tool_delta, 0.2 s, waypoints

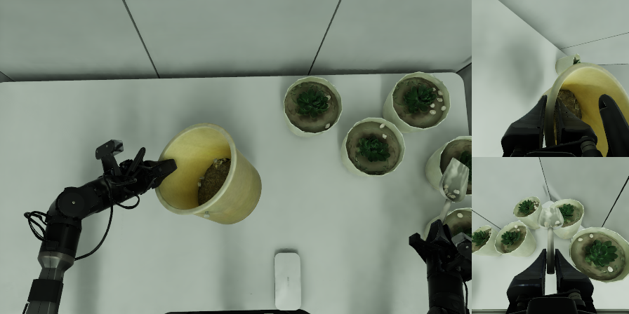R 406 945 5, 25 62 75, 84 25 -49, 11. L -140 949 132, 68 60 42, 62 -78 11, 11. Camera 1146, 0 99 16, 100 0 0

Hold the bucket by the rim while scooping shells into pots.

R502489506505502521489 L501500498499498490489
